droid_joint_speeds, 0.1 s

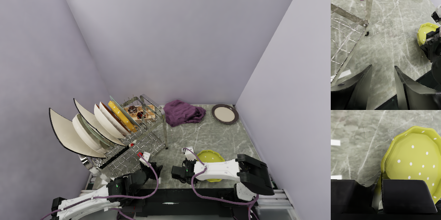R joints 74 100 58 -55 50 66, 166 -93 66, 72 -27 -64, 3 -91 42, 5. L joints -70 17 13 -18 -34 -33, 146 136 144, 80 -52 -31, -42 -84 33, 44. Camera -101 72 880, 67 2 -74, 0 -100 -3

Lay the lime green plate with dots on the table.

[-0.01, 0.00, -0.02, 0.03, 0.00, -0.01, 1.00, 0.00, 0.00, 0.00, 0.00, 0.00, 0.00, 0.50]
